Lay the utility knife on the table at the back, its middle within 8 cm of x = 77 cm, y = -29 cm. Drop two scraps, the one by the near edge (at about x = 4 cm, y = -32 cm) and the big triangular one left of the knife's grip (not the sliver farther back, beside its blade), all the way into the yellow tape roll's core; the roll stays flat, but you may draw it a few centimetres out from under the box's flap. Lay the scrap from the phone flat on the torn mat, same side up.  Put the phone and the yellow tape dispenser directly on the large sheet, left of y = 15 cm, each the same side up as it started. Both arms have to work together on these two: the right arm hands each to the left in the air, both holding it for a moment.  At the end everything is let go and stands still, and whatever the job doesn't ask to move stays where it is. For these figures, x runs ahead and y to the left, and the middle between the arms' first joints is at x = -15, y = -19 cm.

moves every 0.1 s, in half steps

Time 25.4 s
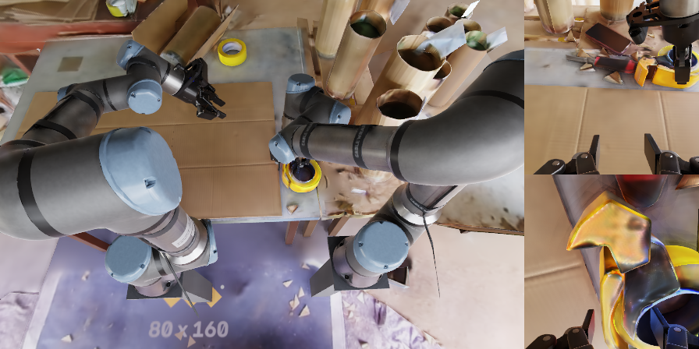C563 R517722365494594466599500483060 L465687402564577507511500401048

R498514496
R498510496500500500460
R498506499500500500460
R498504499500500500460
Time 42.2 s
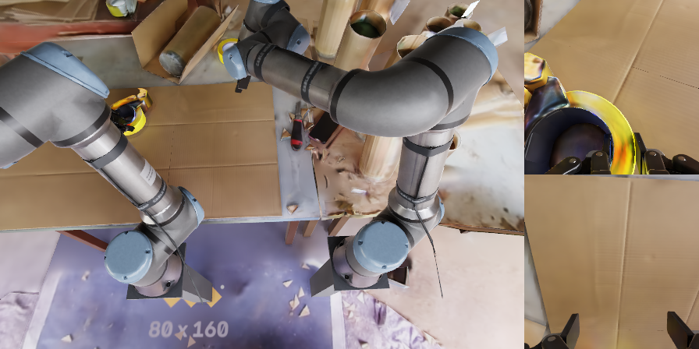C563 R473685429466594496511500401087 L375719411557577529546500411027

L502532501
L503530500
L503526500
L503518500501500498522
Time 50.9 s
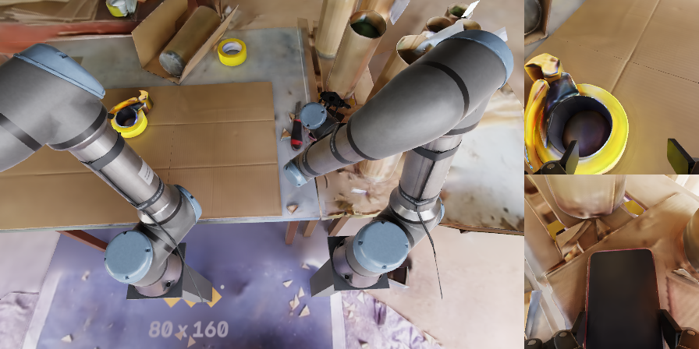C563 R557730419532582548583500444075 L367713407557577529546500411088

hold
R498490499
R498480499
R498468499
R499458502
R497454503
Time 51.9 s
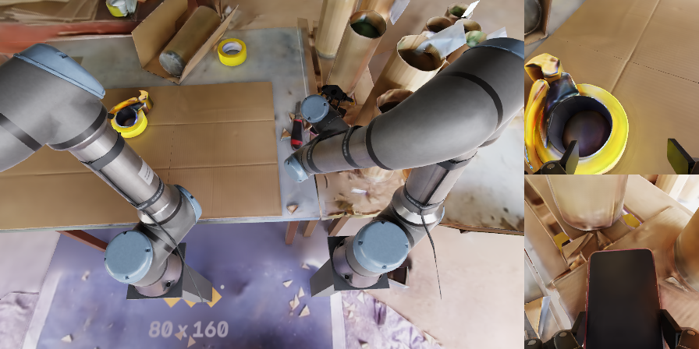C563 R557722418533582548583500444075 L367713407557577529546500411088

R499474502
R499484502
R499490502
R499494502
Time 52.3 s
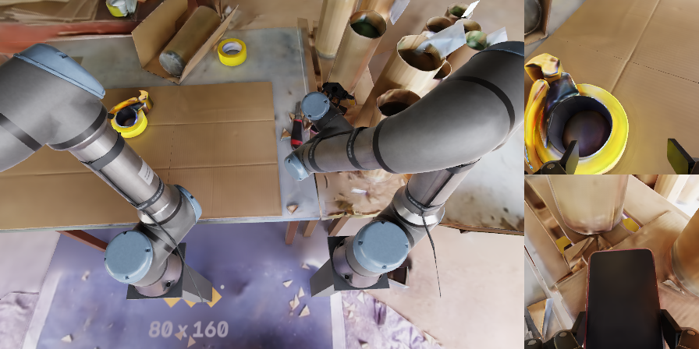C563 R557720418533582548583500444075 L367713407557577529546500411088

R499496502
R499496502
hold
hold
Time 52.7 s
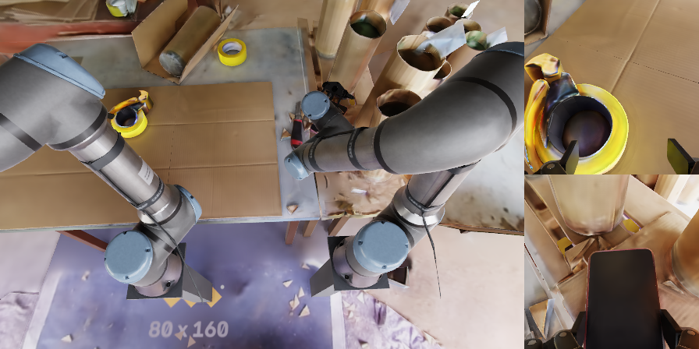C563 R557719419532582548583500444075 L367713407557577529546500411088

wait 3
R494502501497498500490
R479502501496490502490
R456502503493480502490
R427504505490466502490
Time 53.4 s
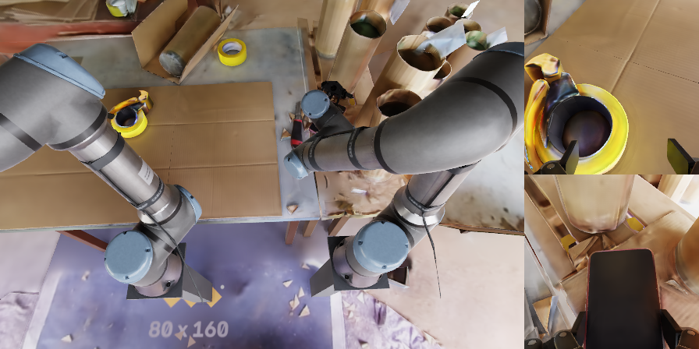C563 R555719419530583547585499447075 L367713407557577529546500411088

R393502506487452503490
R363500505485438503490
R335498500483426505490
R312494494483414505490
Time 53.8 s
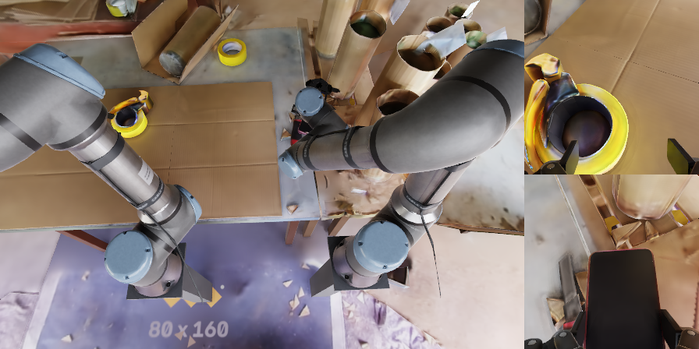C563 R540719420518586548595498468075 L367713407557577529546500411088

R291488488485404506490
R276482478488396506490
R266474468492390507490
R262466457497386507490
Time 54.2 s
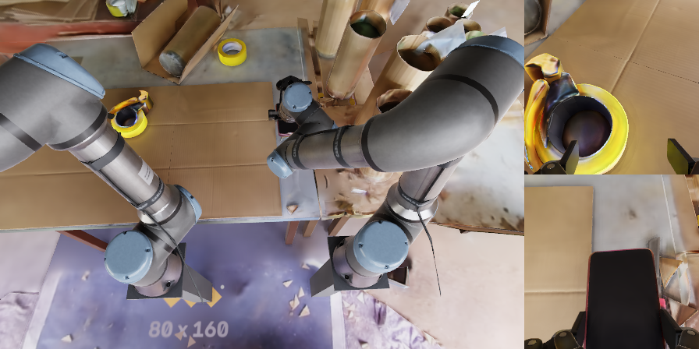C563 R514717418496589546600500510075 L367713407557577529546500411088

R261460446501384508490
R266456437504384508490
R276452430508388509490
R291450424512392510490
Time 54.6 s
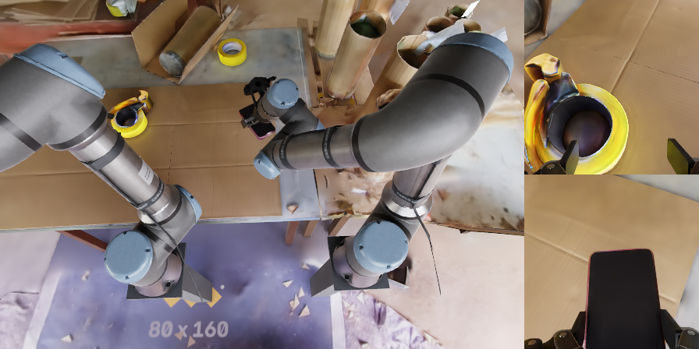C563 R486712411472588539584503554075 L367713407557577529546500411088

R311448422514400511490
R334450425517410511490
R359456430515424510490
R387462442514438509490
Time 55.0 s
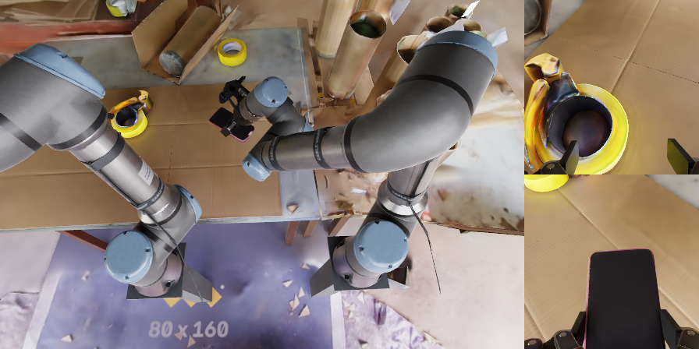C563 R465706402455584530557502582075 L367713407557577529546500411088

R418472455511456506490
R447482470506472505490
R468490482503484503490
R483496489502492501490
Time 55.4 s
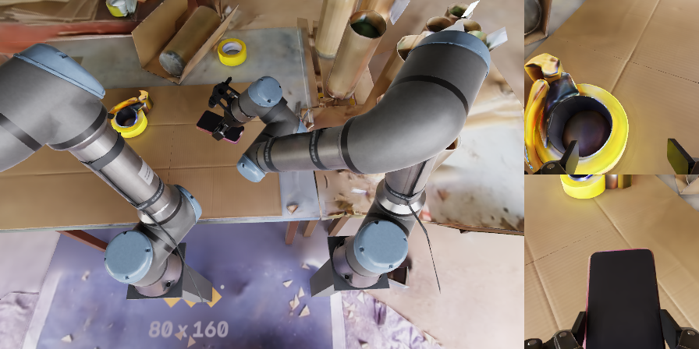C563 R458703398449582526545500589075 L367713407557577529546500411088

R491500495
R495502496
R497502497
hold
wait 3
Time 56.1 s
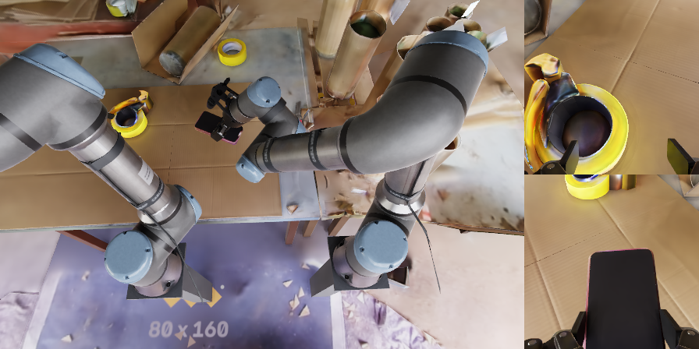C563 R457704398449582525544500590075 L367713407557577529546500411088

L515496504500504500500
L550490515499516502500
L607476527499532504500
L672462536498552506500
L734448535499572507500
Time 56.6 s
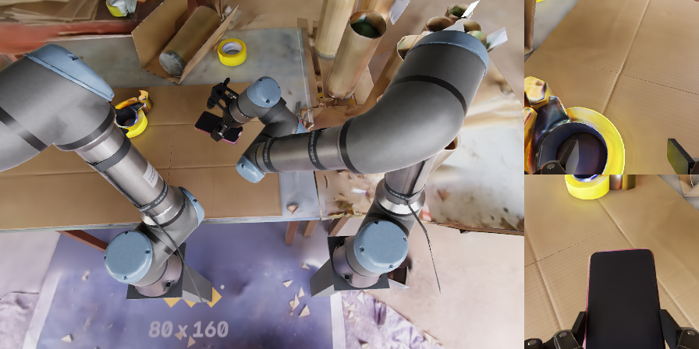C563 R457704398449582525544500590075 L378711410559577522535500406088

L699456524498560506500
L733448511499572507500
L758442493499578507500
L709452489501564506500
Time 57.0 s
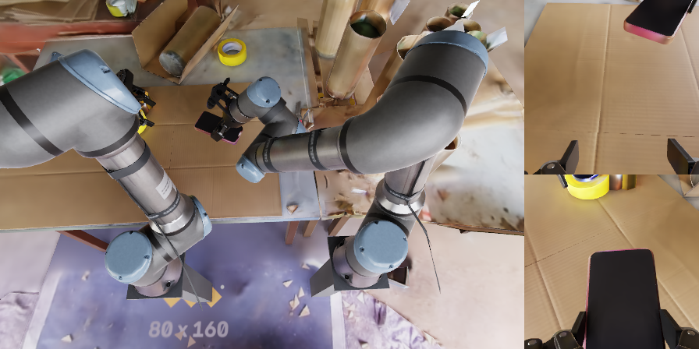C563 R457704398449582525544500590075 L406705412561579504506500400088

L732444471501572506500
L737442452501574506500
L739440436502578507500
L719444430502572507500
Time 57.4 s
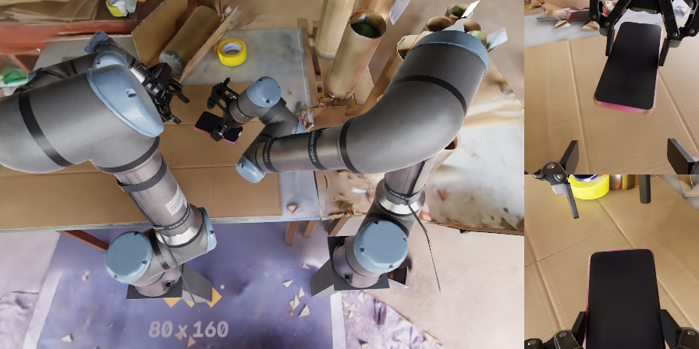C563 R457704398449582525544500590075 L434698408557581486476500403088

L671454438501558506500
L613468455500538503500
L567482472500522503500
L533490485500512500500
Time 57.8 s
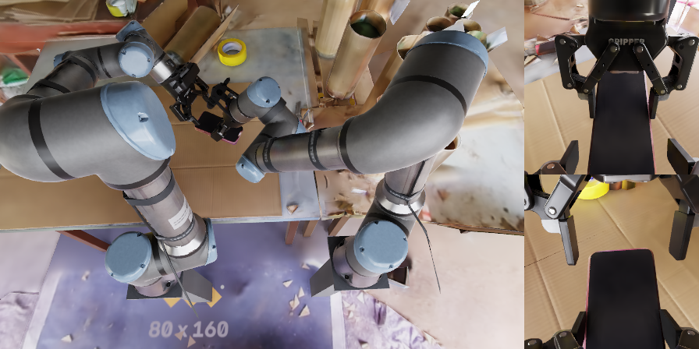C563 R457704398449582525544500590075 L450694401552582476458500409088

L516496493
L507498498
hold
hold
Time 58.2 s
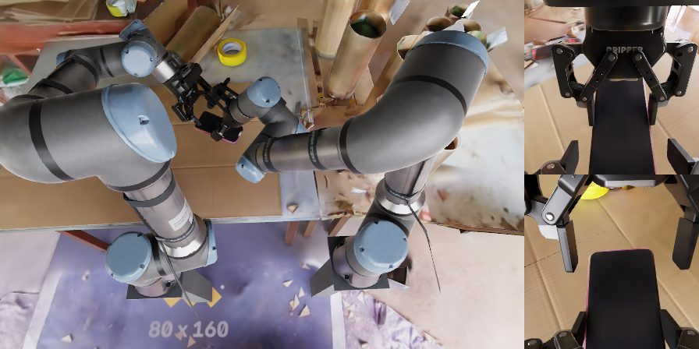C563 R457704398449582525544500590075 L452693401552582475456500410088

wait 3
L497510500
L497516500
L497520500
L496524499
L496526499
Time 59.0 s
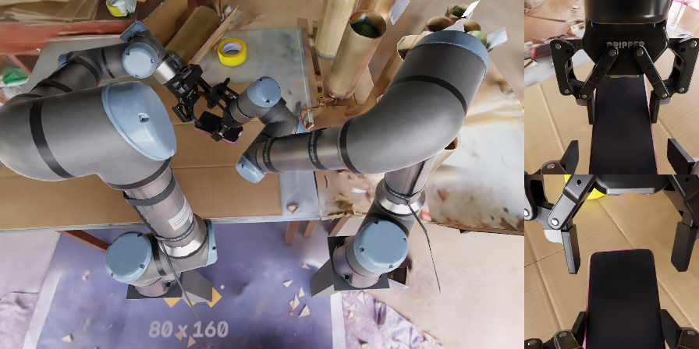C563 R457704398449582525544500590075 L452695401552582475456500410088

L494526501
L496522499
L497520500
L497518500
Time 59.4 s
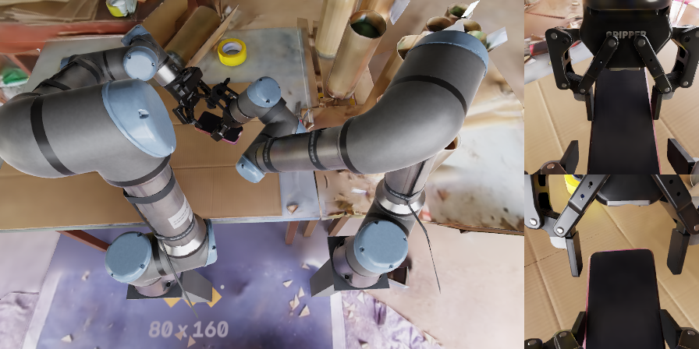C563 R457704398449582525544500590075 L451698401552582475456500410088

L497518500
L498518499
L498518499
L498516499
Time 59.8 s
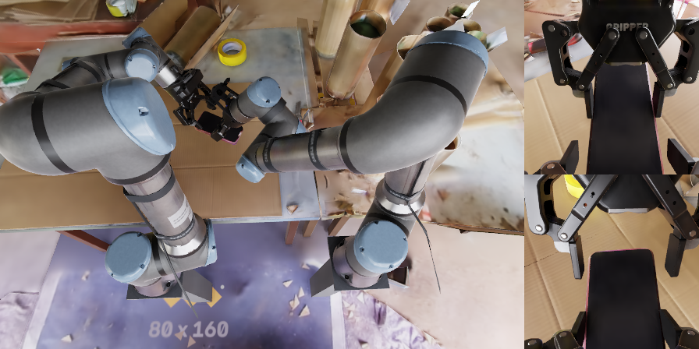C563 R457704398449582525544500590075 L451700401552582475456500410088

L498516499
L498514499
L498512499
L497512497
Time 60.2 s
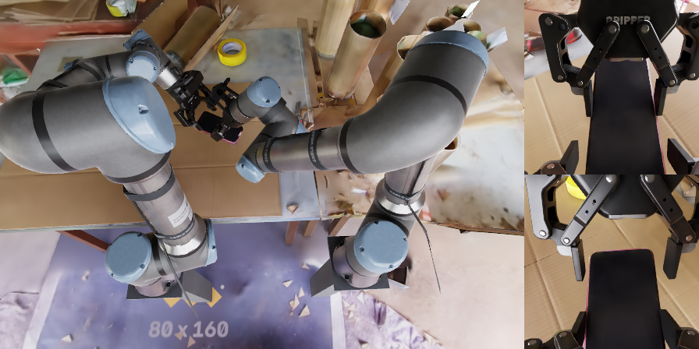C563 R457704398449582525544500590075 L451701401552582475456500410088

L498510499
L498510499
L498510499
L498510499
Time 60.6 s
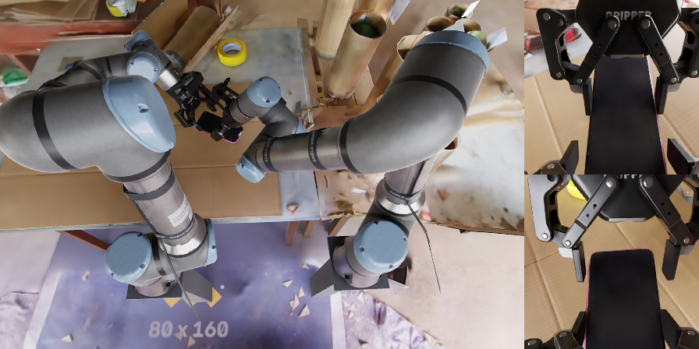C563 R457704398449582525544500590075 L451702401552582475456500410088

L498510499
L500510497
L500508497
L500508497
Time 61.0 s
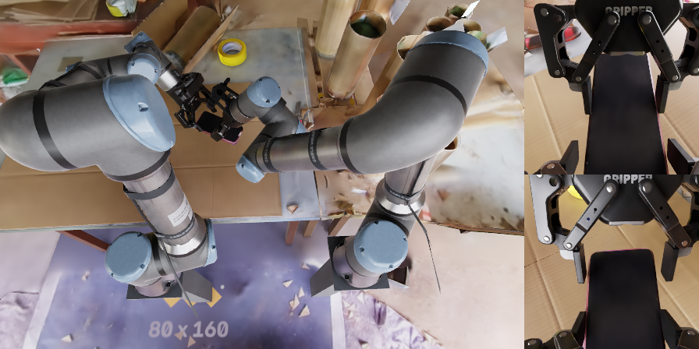C563 R457704398449582525544500590075 L451703401552582475456500410088

L498510499
L498508499
L498508499499500502460
L498506499499500502460
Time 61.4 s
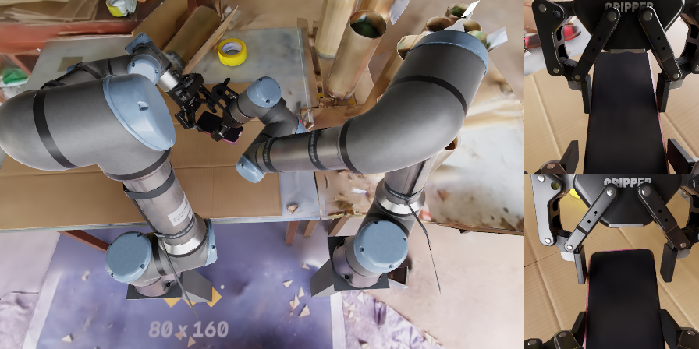C563 R457704398449582525544500590075 L451704401552582475456500410088

L498504499499500502460
hold
L501500498500500500460
L501500498500500500460
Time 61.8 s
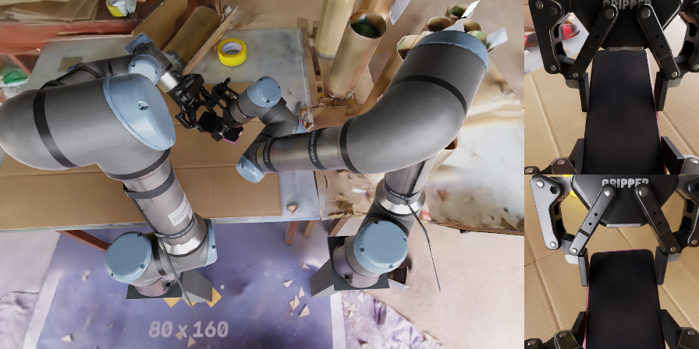C563 R457704398449582525544500590075 L451704401552582475456500410077

L500500500500500500460
hold
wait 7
R498500499500498500514
R498500499500498500513
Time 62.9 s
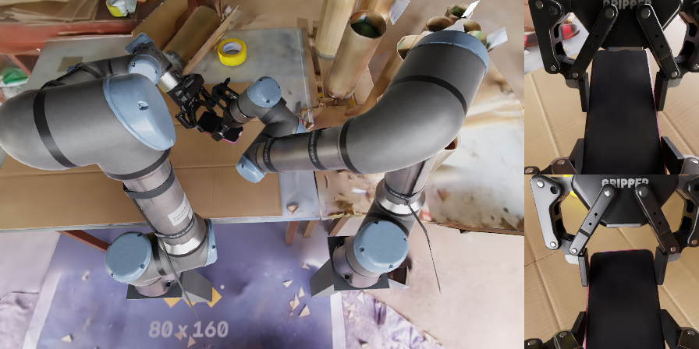C563 R457704398449582525544500590075 L451704401552582474456500410077

R498500499500498500513
R498500499500498500513
R498500499500500500512
hold
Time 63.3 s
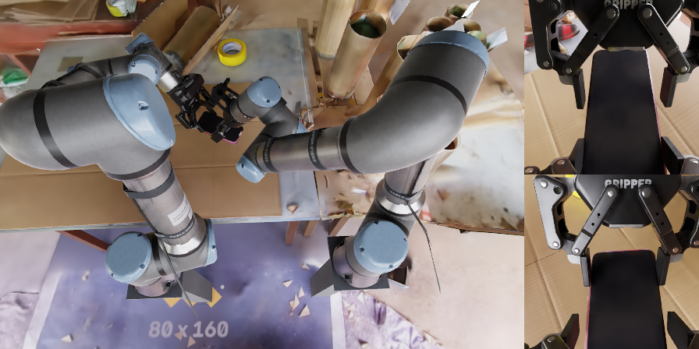C563 R457704397449582525543500590088 L451704401552582474456500410077

hold
hold
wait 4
R500490500
R500480500
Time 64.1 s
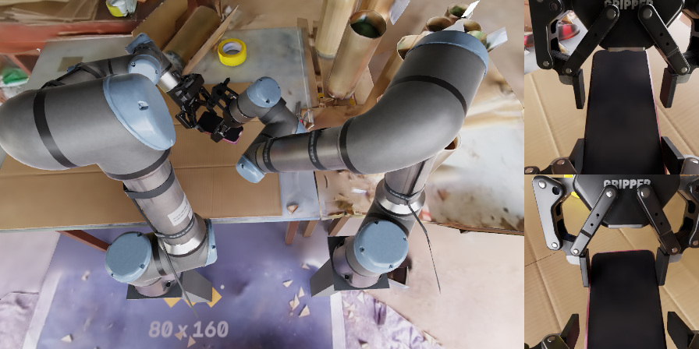C563 R457703398449582525544500590088 L451704401552582475456500410077

R500470500
R500462500
R500460500
R500458500
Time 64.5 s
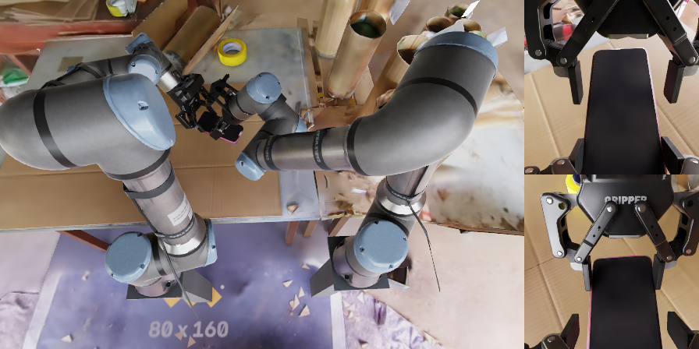C563 R457699398449582525544500590088 L451704401552582475456500410077

R500468500
R500478500
R500486500
R500492500
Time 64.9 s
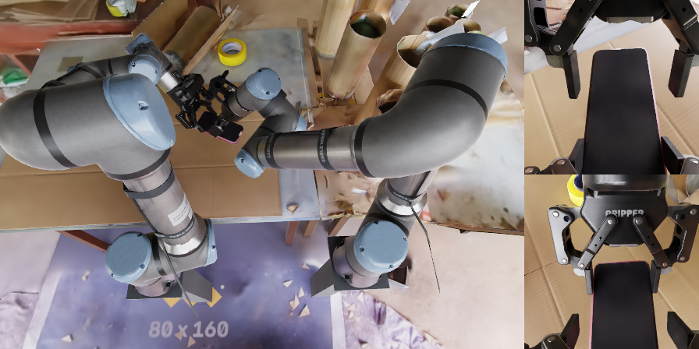C563 R457696398449582525544500590088 L451704401552582475456500410077

hold
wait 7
R503504500
R503504500
R503504500 L487504500500496500490
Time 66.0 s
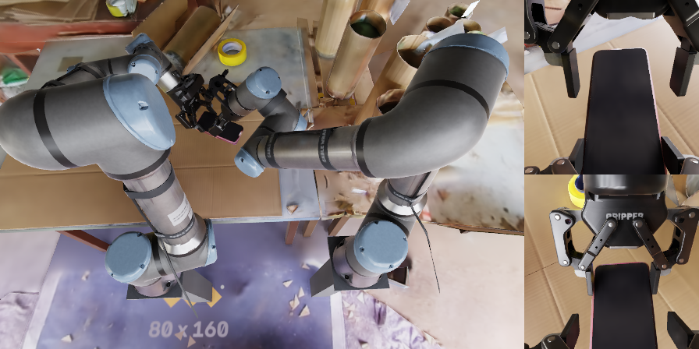C563 R457696398449582525544500590088 L451704401552582475456500410077

L446512503502490501490
L386524501502482501490
L317538494502470501490
L253550478502460501490
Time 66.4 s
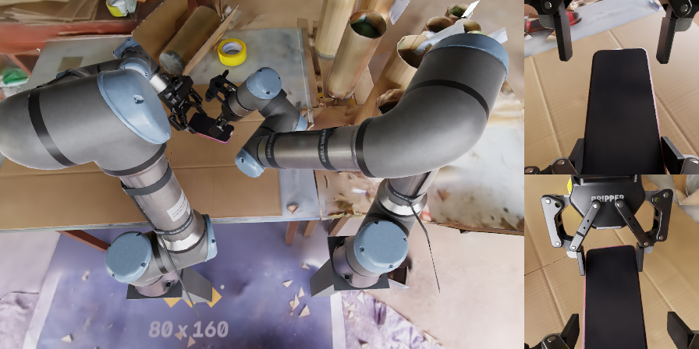C563 R457696398449582525544500590088 L439707402553582478463500407077

L293542476502466501490
L262550451500460500490
L243556423500456500490
L294544431500464500490
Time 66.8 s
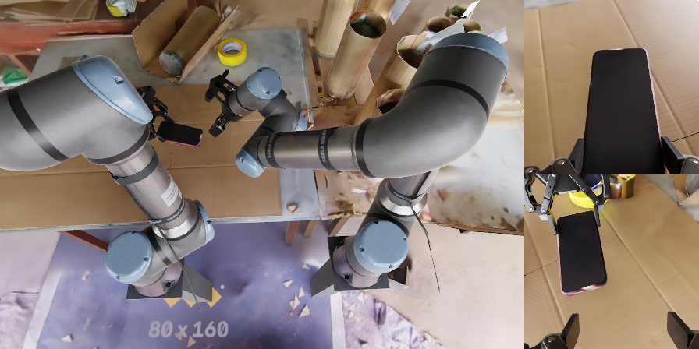C563 R457696398449582525544500590088 L410713397556582488478500402077

L277550404500460500490
L278552380500456500490
L326542398500464500490
L328544379500462500490
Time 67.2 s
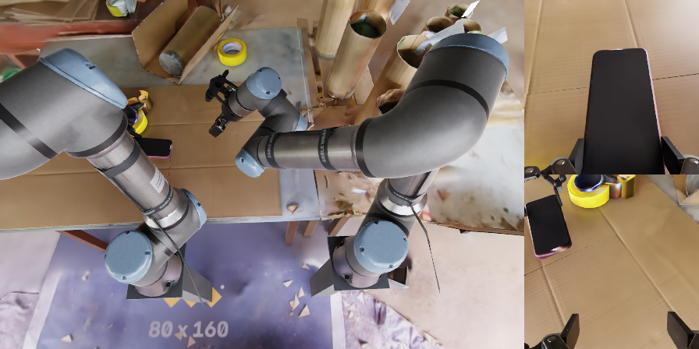C563 R457696398449582525544500590088 L385718385557582497495500400077

L347540374500464500490
L363536377500466500490
L394530396500472500490
L431520426500482500490
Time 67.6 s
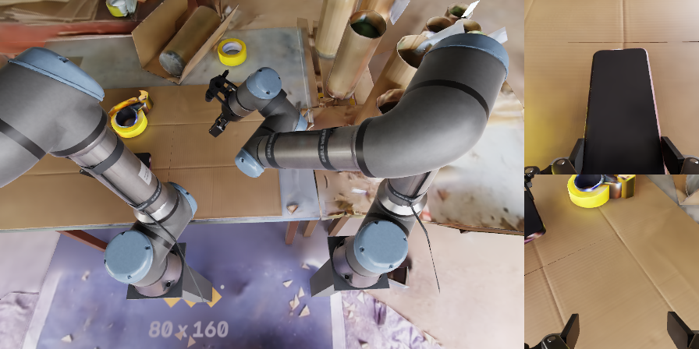C563 R457696398449582525544500590088 L368723371557582505509500400077

L460512454500490500490
L480506476
L492502488
L497502495
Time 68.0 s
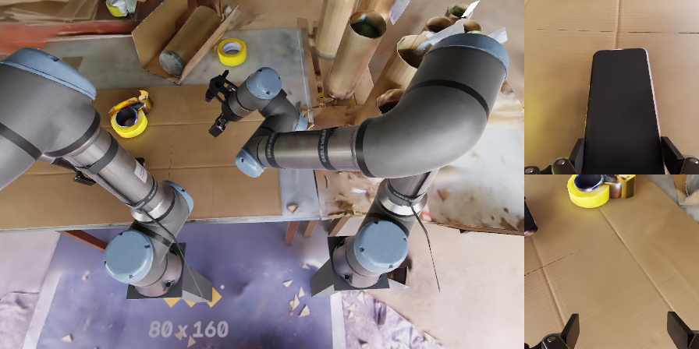C563 R457696398449582525544500590088 L364724367557582507512500401077

hold
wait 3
L500508500
L500518500
L500526500
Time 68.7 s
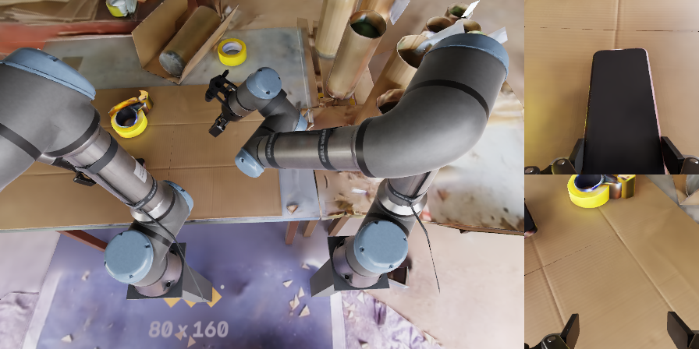C563 R457696398449582525544500590088 L364725367557582507512500401077

L500534500
L500528500
L500524500
L502518501
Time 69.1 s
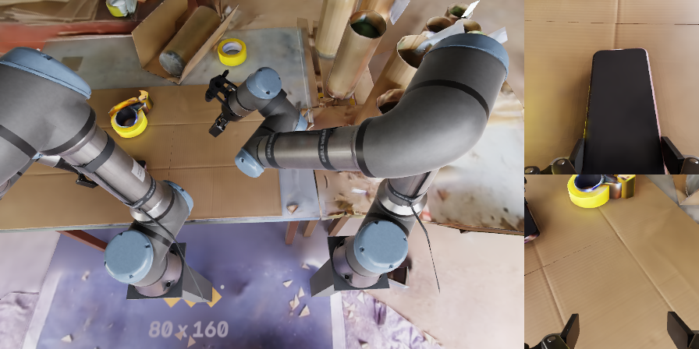C563 R457696398449582525544500590088 L364728367557582507512500401077

L502514501500498500514
L502508501500498500511
L502506501500500500511
L502502501498500499511
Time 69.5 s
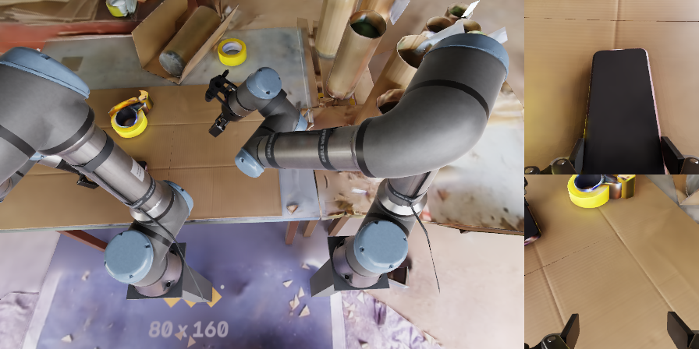C563 R457696398449582525544500590088 L364729367556582507512500401082

L500502500500500497510
hold
hold
hold
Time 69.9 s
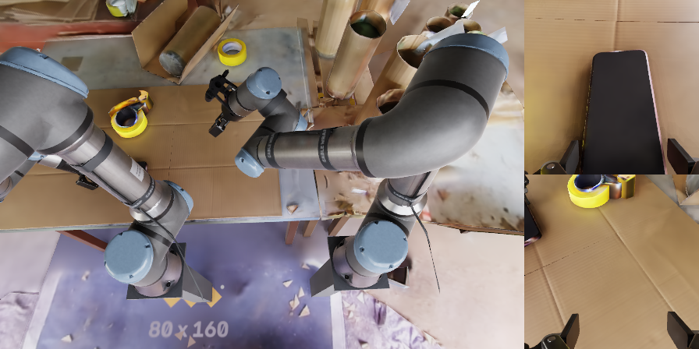C563 R457696398449582525544500590088 L364730367557582507512500401088

hold
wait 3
L500488500
L500478500
L500466500
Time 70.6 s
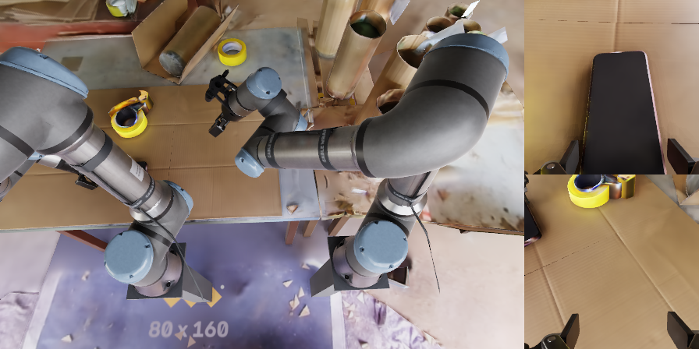C563 R457696398449582525544500590088 L364729367558581507512500401088

L500458500
L500454500
L500452500
L500464500
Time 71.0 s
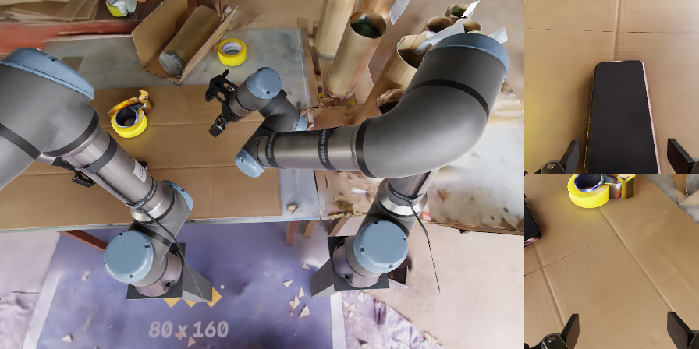C563 R457696398449582525544500590088 L364723367558581507512500401088

L500474500
L500486500
L500492500
L500496500
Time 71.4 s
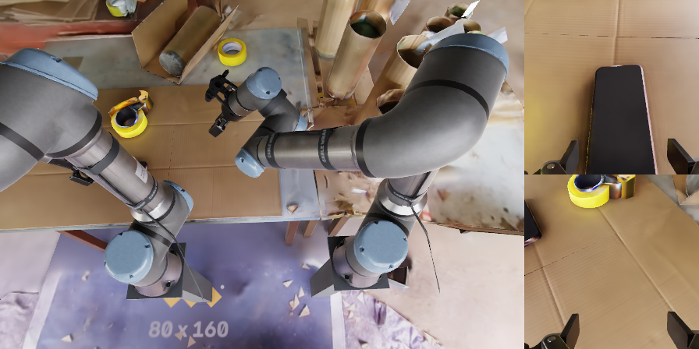C563 R457696398449582525544500590088 L364721367558581507512500401088

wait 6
R505494504
R521476512500506500500
R550450525498512499500
R585418538498520499500
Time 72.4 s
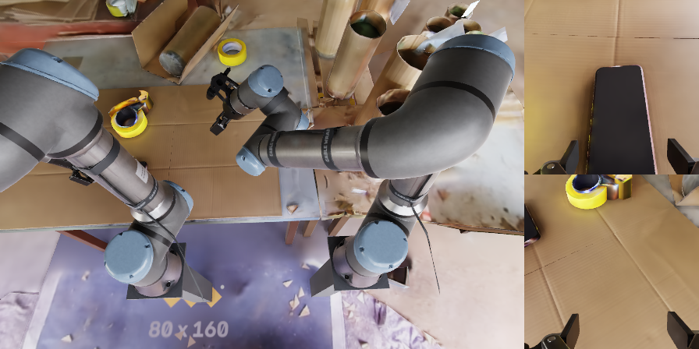C563 R459694399449582526545500589088 L364721367557582507512500401088

R625386549497528497500
R663358552497536497500
R701336547495544496500
R666368534497536497500
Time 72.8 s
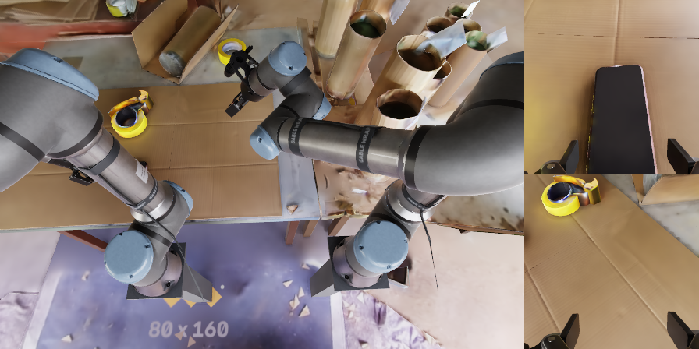C563 R477678405454583531557500582088 L364721367557582507512500401088

R690358520495540496500
R715352501497542495500
R675382497498534496500
R705372478498538496500
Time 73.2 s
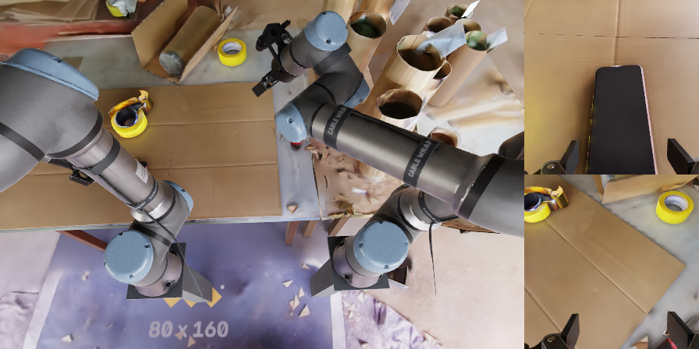C563 R500661406461584537570500572088 L364721367557582507512500401088

R726370456497542497500
R682398459497534497500
R704394439497538497500
R710398418495540496500
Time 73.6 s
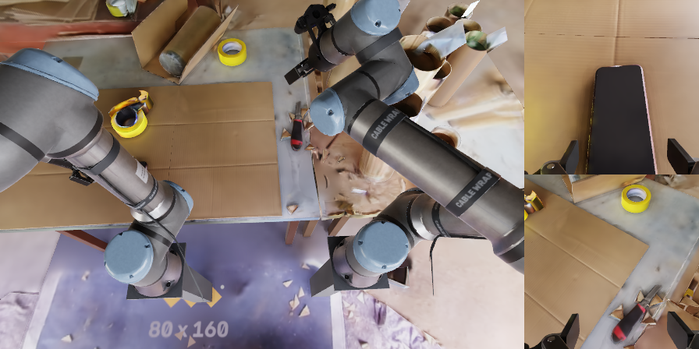C563 R524648402468585542580500560088 L364721367557582507512500401088

R721398398495542496500
R674422415497534497500
R665432407497532497500
R645444406497530497500
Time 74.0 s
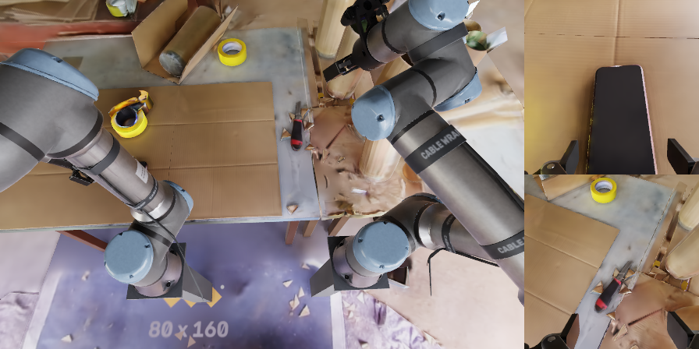C563 R546637391476586545588500547088 L364721367557582507512500401088

R629454411498526499500
R602466425498520499500
R568478447498514499500
R541488469498508499500
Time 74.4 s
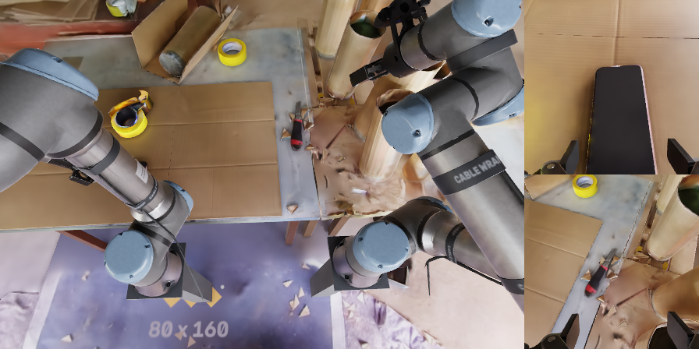C563 R559633382480587546592500539088 L364721367557582507512500401088

R522494482
R512496492
R505498497
hold
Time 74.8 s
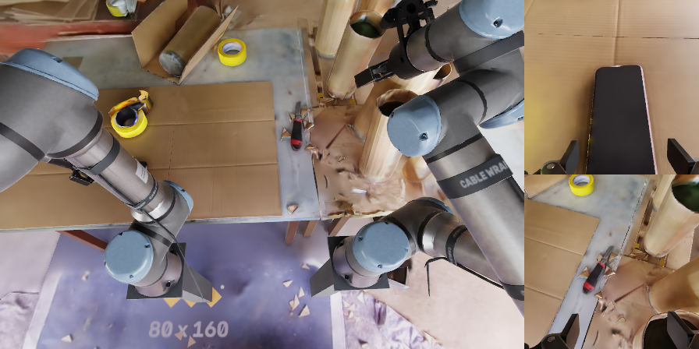C563 R561632380481587546592500538088 L364721367557582507512500401088

hold
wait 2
L503500503
L512500510497500503500
L528502520493502505500
